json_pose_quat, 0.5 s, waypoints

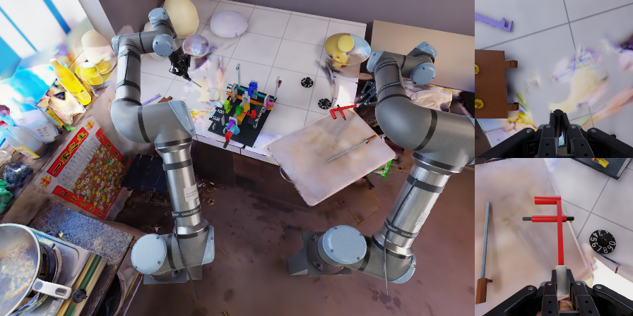R 634 -573 118, -9 49 -87, 98 18 0, 17. L 836 252 147, -3 -15 -99, 78 -62 7, 13. Camera -122 18 1068, 47 0 -89, -4 -100 -2
{"right": {"position": [0.634, -0.573, 0.118], "rotation": [0.197, -0.620, -0.741, -0.167], "gripper": 0.017}, "left": {"position": [0.836, 0.252, 0.147], "rotation": [0.061, 0.899, 0.432, -0.046], "gripper": 0.013}}

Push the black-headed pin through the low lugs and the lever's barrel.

{"right": {"position": [0.633, -0.572, 0.118], "rotation": [0.196, -0.624, -0.738, -0.166], "gripper": 0.000}, "left": {"position": [0.785, 0.189, 0.357], "rotation": [0.094, 0.913, 0.393, 0.054], "gripper": 0.000}}
